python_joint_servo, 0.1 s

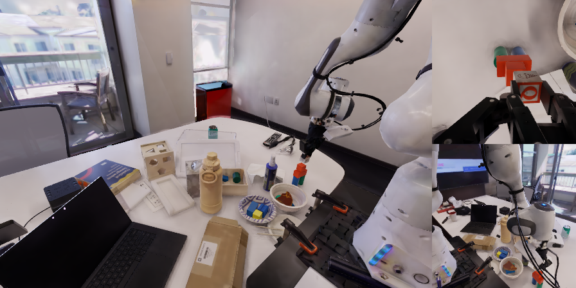R joints -44 22 3 -143 18 170 -46, 362 -315 179, 11 1 -99, 23 97 3, 29. Camera 44 530 667, 65 -60 -48, -67 -74 1
arm.servo_j([-0.760, 0.389, 0.050, -2.494, 0.319, 2.962, -0.807])
arm.gripper.move(0.029)

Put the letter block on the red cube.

arm.servo_j([-0.785, 0.469, 0.077, -2.450, 0.338, 3.021, -0.829])
arm.gripper.move(0.000)
